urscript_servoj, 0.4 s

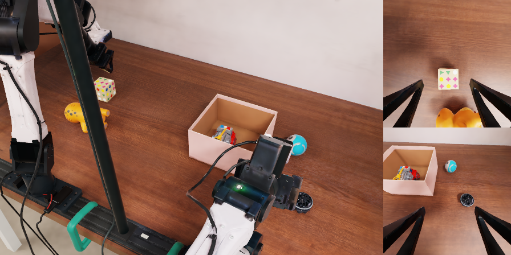R joints -5 16 16 -38 -3 -6, 203 -254 128, 80 0 -60, 3 -100 4, 88. L joints 21 105 76 -37 7 15, 410 387 115, 43 4 -90, 8 -100 0, 84. Camera -318 -332 717, 66 35 -66, 46 -89 0
servoj([-0.0869, 0.2744, 0.2729, -0.6615, -0.0591, -0.0995]) # right
rq_move(29) # right
servoj([0.3635, 1.8274, 1.3344, -0.6447, 0.1174, 0.2698]) # left
rq_move(39) # left

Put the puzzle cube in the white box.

servoj([-0.1918, 0.7882, 0.5297, -0.5516, -0.2625, -0.3695]) # right
rq_move(30) # right
servoj([0.3632, 1.8274, 1.2505, -0.5815, 0.1158, 0.2606]) # left
rq_move(37) # left
